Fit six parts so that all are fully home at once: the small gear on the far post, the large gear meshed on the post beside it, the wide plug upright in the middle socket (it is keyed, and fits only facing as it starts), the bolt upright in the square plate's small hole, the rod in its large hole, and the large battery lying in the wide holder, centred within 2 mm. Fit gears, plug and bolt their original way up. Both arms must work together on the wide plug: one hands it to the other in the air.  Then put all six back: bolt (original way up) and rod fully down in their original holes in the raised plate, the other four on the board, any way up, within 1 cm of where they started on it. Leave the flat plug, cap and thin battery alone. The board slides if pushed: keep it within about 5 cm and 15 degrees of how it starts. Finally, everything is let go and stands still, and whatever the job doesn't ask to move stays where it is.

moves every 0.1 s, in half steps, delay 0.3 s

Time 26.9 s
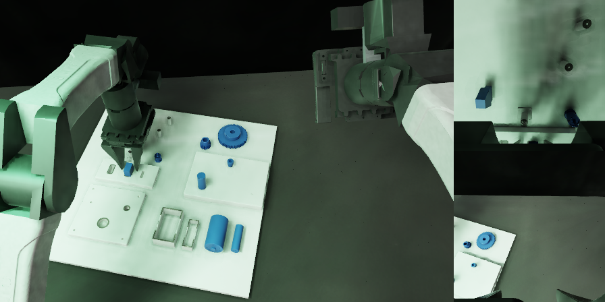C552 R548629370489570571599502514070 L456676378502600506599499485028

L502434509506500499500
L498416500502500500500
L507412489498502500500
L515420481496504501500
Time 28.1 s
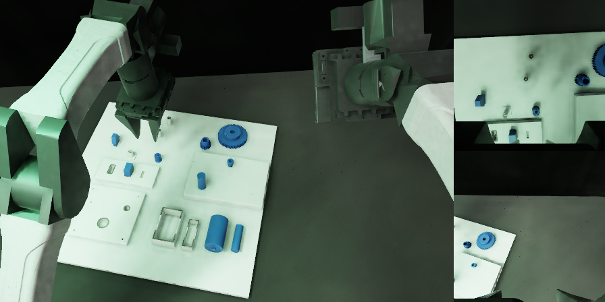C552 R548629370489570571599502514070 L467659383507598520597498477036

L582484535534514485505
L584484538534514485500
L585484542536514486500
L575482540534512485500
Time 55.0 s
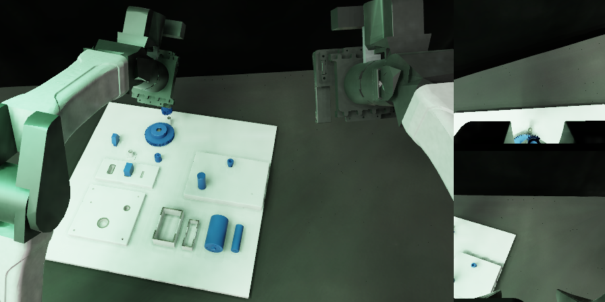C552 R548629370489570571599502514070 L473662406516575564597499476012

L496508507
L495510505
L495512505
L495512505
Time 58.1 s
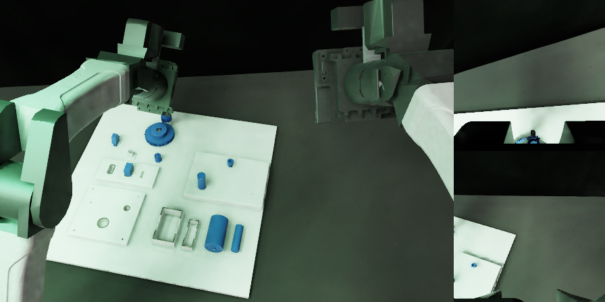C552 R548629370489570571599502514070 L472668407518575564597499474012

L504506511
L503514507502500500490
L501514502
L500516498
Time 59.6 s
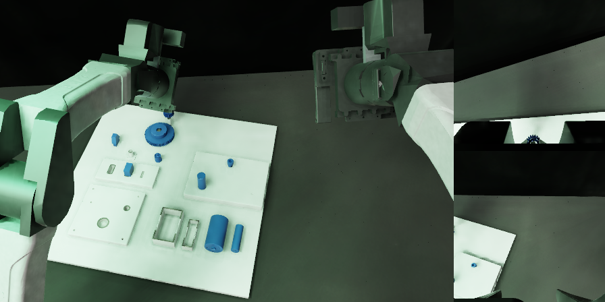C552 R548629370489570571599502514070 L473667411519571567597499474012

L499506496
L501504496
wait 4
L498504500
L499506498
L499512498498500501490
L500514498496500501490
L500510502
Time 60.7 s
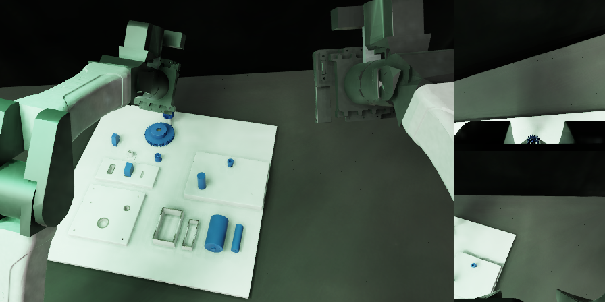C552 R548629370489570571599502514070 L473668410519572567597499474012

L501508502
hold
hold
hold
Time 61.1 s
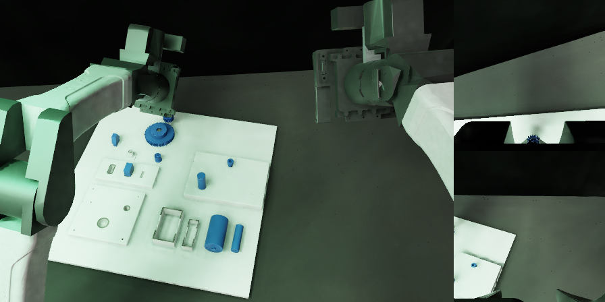C552 R548629370489570571599502514070 L473670410519573566597499474012

L500508502
L501512502
L501514504
L501510504
L501508504
L501508504500500500490
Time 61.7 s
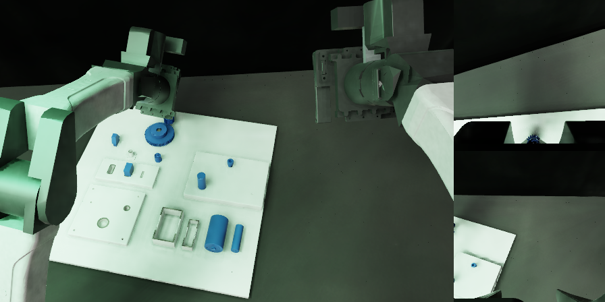C552 R548629370489570571599502514070 L473672410518573565596499474012

L501504504
L501502504
L501502504
L501502504
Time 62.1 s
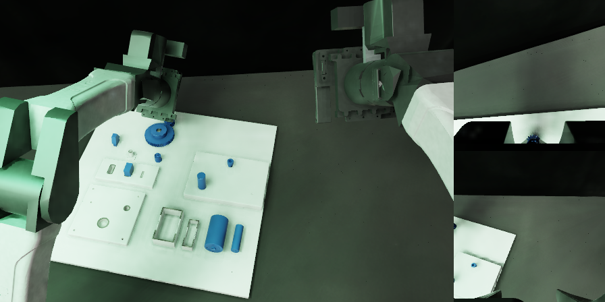C552 R548629370489570571599502514070 L473674410518574565596499474012

L501502504
L503502505
L501502504
L501502504
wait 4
L501492504502500499490
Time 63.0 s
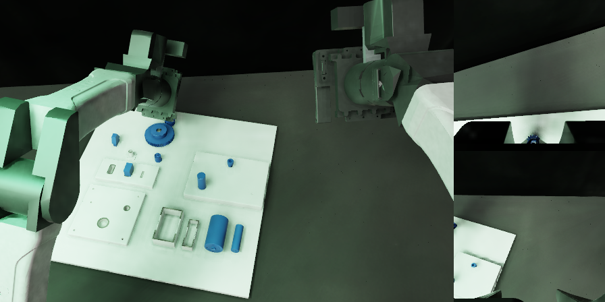C552 R548629370489570571599502514070 L473674410518574565596499474012

L502482509504500499490
L502482509504500499520
L502482509504500499520
L502482509506500499519
L503478507507500497500
L502470509509500498500
L502468509509500498500
L503462505506500499500
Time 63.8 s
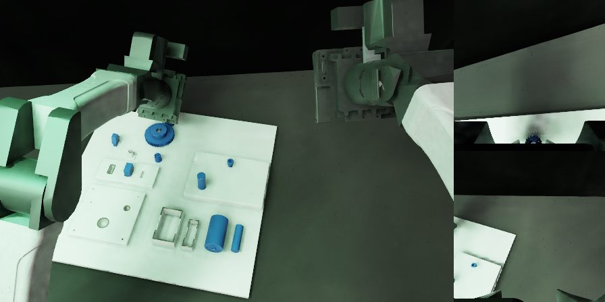C552 R548629370489570571599502514070 L473676410518575564596499474032

L501456502
L500436500
L496416499502500499500
L498398491
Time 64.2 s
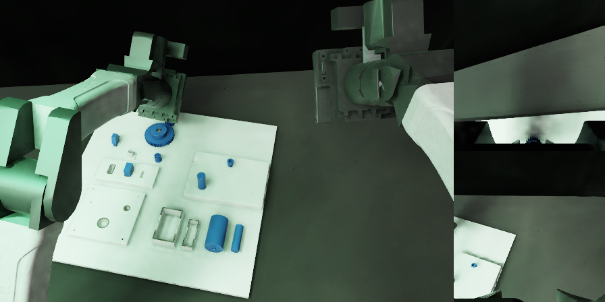C552 R548629370489570571599502514070 L473676411518574565596499474032

L500388484498502500500
L517396461493506503500
L530406441491510504500
L547428421487514505500
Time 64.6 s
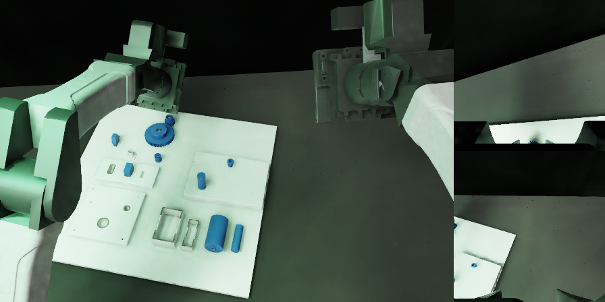C552 R548629370489570571599502514070 L473669413519573566596499474032

L562448410484518507500
L561458414486518507500
L559464415487518505500
L552466416488516506500
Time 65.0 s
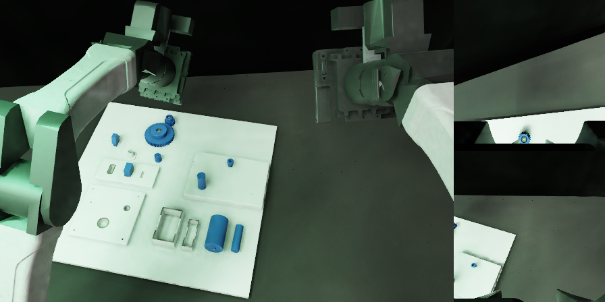C552 R548629370489570571599502514070 L478661408520576562595499470032

L546468418488516506500
L547476414488516507500
L548486408484516507500
L544492409484516509500
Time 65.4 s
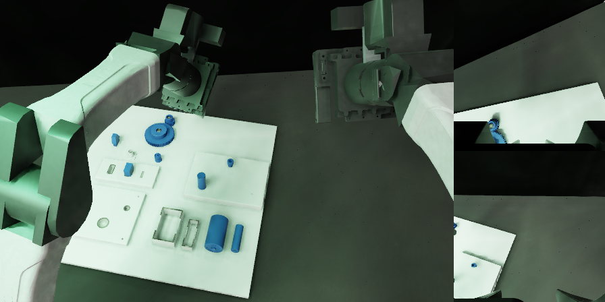C552 R548629370489570571599502514070 L490659398525579555592499460032

L538502414484514509500
L530506423486512507500
L522510431488508506500
L508500446491504504500
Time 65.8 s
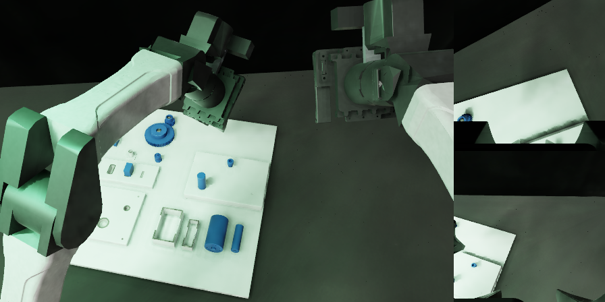C552 R548629370489570571599502514070 L500659388528583549587499451032

L501498461493502503500
L496496472
L495502476
L497502477
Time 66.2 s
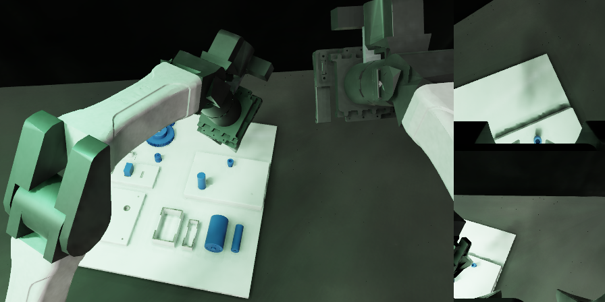C552 R548629370489570571599502514070 L505664381528586543584499446032

L504496484
L507488487
L507488489
L504490491
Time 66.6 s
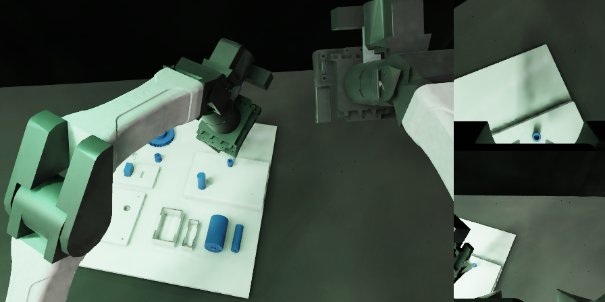C552 R548629370489570571599502514070 L504668379527588540584499446032

L502494490
L502488492
L502482492
L502480492
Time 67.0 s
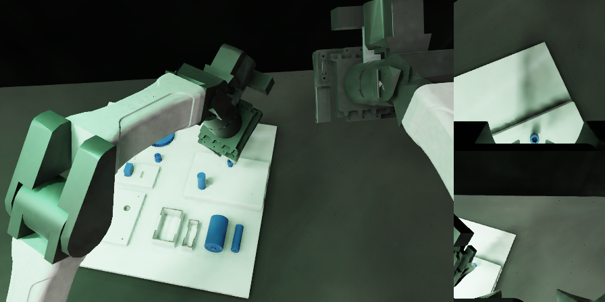C552 R548629370489570571599502514070 L505670378527588540584499445032

L500480492
L500480490
L500480490
L500480490
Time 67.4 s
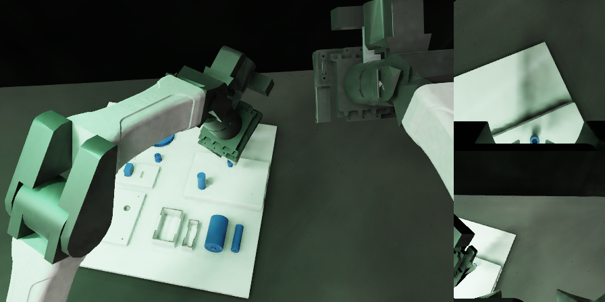C552 R548629370489570571599502514070 L505670379527587541584499445032

L501480494
L500484498
L500494500
L498504500
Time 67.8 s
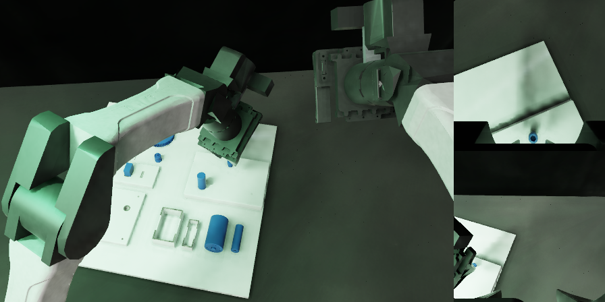C552 R548629370489570571599502514070 L505669378528587541584499446032

L498506500
L498506500
L498506500
L498506500
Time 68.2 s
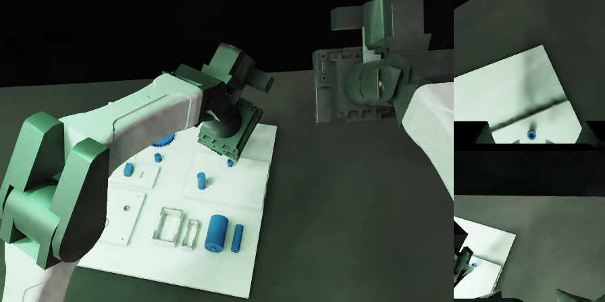C552 R548629370489570571599502514070 L505667377528586542584498446032

L498506500
L498506500
L498506500
L498506500
L498506500
L498504500
L500504500
L498504500
L498504500
L500504500
L500508500
L500510500
L501518502
L501524504
L503522507
L503526507
L504530507
L504534507
L503534507
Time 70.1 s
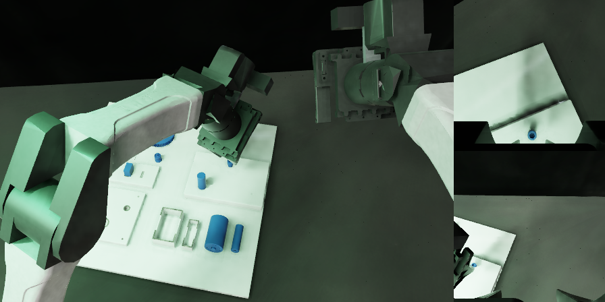C552 R548629370489570571599502514070 L505668377528586542584499446032

L503534507500502502500
L501530504
L501526504
L501524504
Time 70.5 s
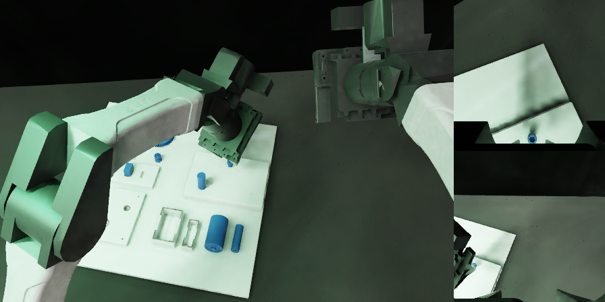C552 R548629370489570571599502514070 L505670378528586543584499446032

L501524504
L501524504
L501524502
L500520500
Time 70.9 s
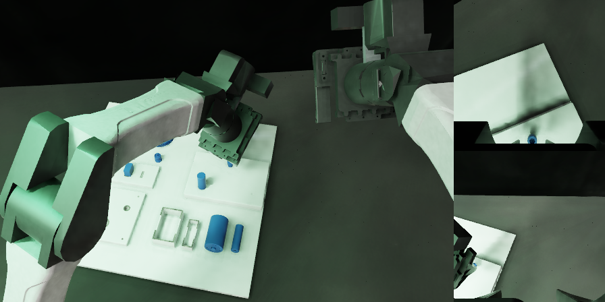C552 R548629370489570571599502514070 L505671378529586543584499446032

L500512500
hold
hold
hold
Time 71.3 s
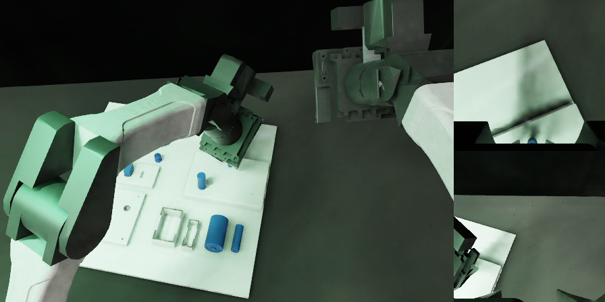C552 R548629370489570571599502514070 L506674378528586542584499446032

hold
L500498500500500502468
L500498500500500500468
L500498500498500500481
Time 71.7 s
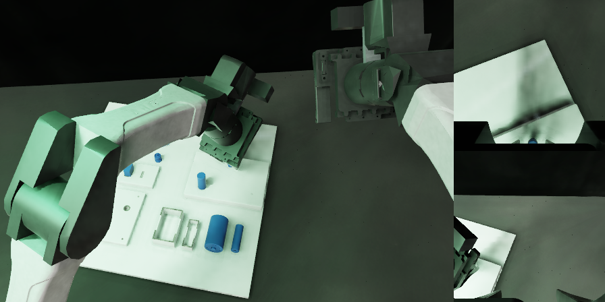C552 R548629370489570571599502514070 L506674378528586542584499446032

L500498500498500500491
L502498500498500500491
L500498500498500500491
L500492500
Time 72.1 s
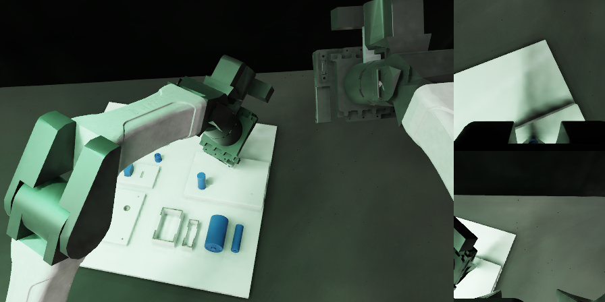C552 R548629370489570571599502514070 L505674379528586542584499446010

L500486498
L500470498
L500454498
L500440498
L499432496
L497428495
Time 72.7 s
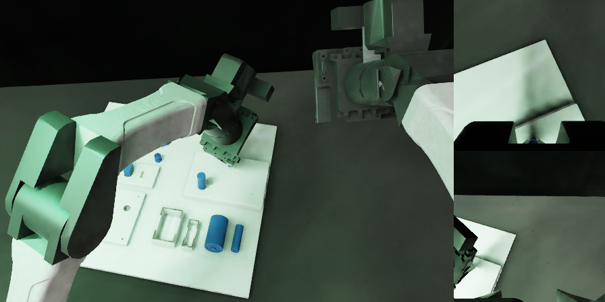C552 R548629370489570571599502514070 L505673379527587542584499446010

L492424490
L472422479500496498491
L453418471500492498491
L434422458500488498491
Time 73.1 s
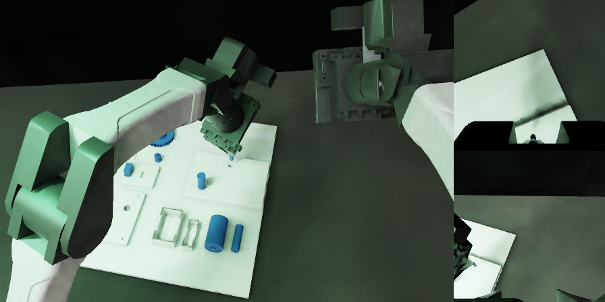C552 R548629370489570571599502514070 L506665379528586542584499446010

L414422453503482497491
L411436459503480497491
L409458460505480497491
L411476459505478495491
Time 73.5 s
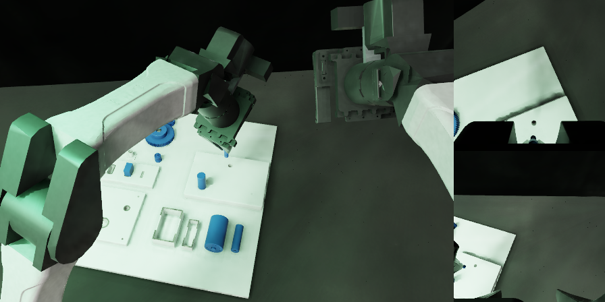C552 R548629370489570571599502514070 L502659376526587541585499447010

L415484460505478495491
L421484469510478492491
L425482479516478491491
L427484479516478491491
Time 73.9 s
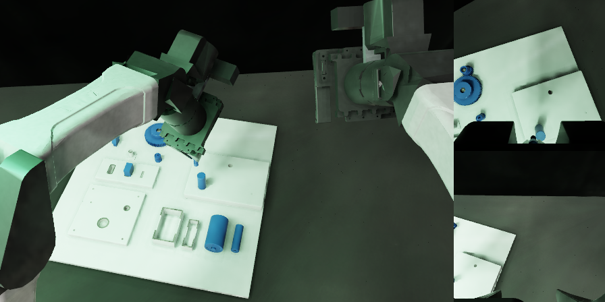C552 R548629370489570571599502514070 L488657367522589540588500453010

L427488479516478491491
L426492481516478491491
L428496481516480491491
L436500483516482493491
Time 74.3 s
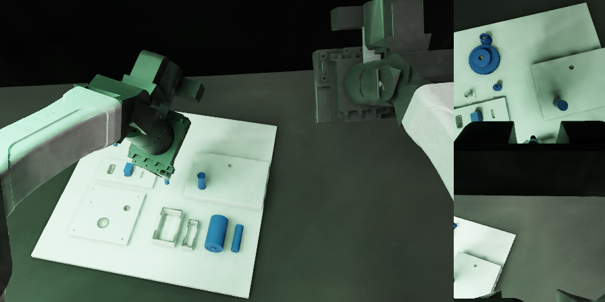C552 R548629370489570571599502514070 L476660361518589541592500460010

L447500490516484493491
L458500494516488493491
L467494499516490493491
L476494505516494493491
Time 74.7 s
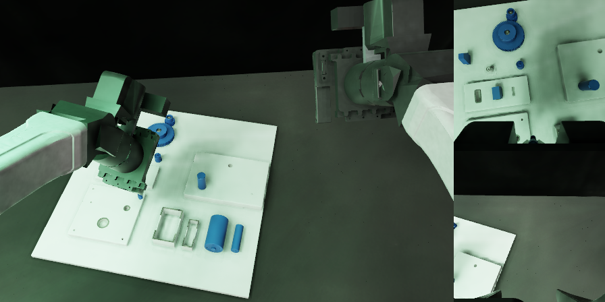C552 R548629370489570571599502514070 L464664355515589544595500469010

L486494507516496493491
L490496510513496495491
L490496508513498495491
L490494508513498495491
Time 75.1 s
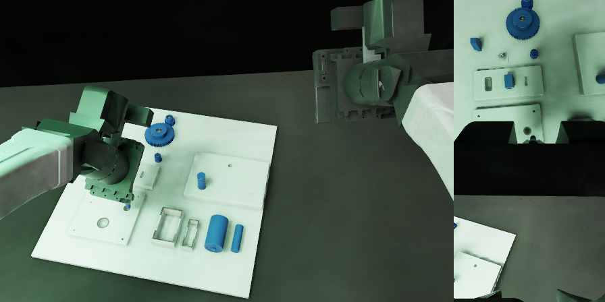C552 R548629370489570571599502514070 L459668353513588546596500474010

L490498508511498496491
L494498507511498496491
L498496510512498494491
L496496507509498496491
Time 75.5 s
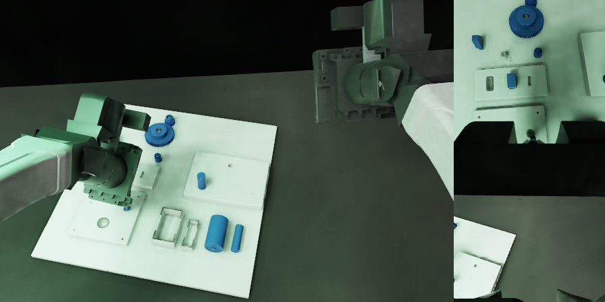C552 R548629370489570571599502514070 L458670354513587547597500474009

L495492505507498496491
L495492505507498496491
L495492503507498497491
L495492503507498497491
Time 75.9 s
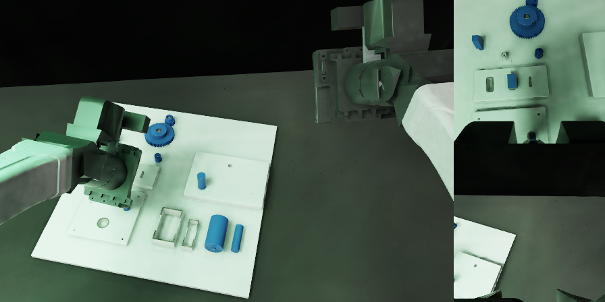C552 R548629370489570571599502514070 L458671354513587548597500474009

L498492501505498497491
L498490501
L500490500
L502490500
